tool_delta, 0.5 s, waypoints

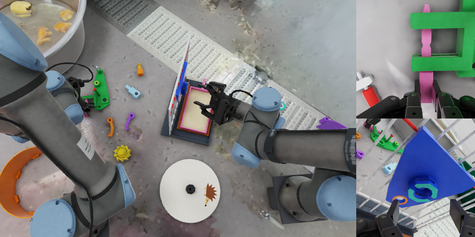R 103 747 375, -76 35 55, 17 -71 69, 66. L -408 958 369, 1 100 0, 99 -1 12, 16. Camera 973, 3 94 34, 100 -3 0

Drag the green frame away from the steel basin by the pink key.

R500500500500500500500 L468499499501500500484
